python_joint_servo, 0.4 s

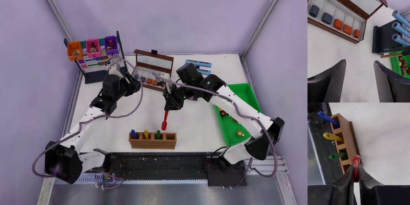R joints 43 85 87 -55 -31 -15, 207 -8 269, 2 74 -67, 93 -25 -25, 7. L joints -21 69 50 -5 3 -40, 353 138 239, 84 -38 -39, -7 -79 61, 51. Camera -157 29 973, 48 2 -88, 0 -100 -3
right.servo_j([0.744, 1.480, 1.525, -0.952, -0.534, -0.270])
right.gripper.move(0.007)
left.servo_j([-0.368, 1.196, 0.875, -0.079, 0.059, -0.699])
left.gripper.move(0.051)

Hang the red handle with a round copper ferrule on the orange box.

right.servo_j([0.620, 1.682, 1.597, -0.781, -0.730, -0.105])
right.gripper.move(0.000)
left.servo_j([-0.387, 1.075, 0.799, -0.266, 0.106, -0.432])
